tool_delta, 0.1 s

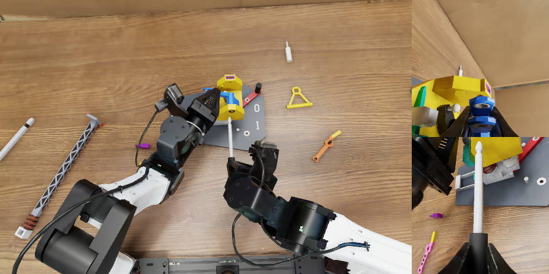R 33 743 187, -37 62 69, 86 51 1, 15. L -8 734 358, 46 17 87, 34 -94 1, 16. Camera 900, -3 94 33, 100 4 0

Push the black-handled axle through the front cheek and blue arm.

R501507500500500500485 L500500500500500500484
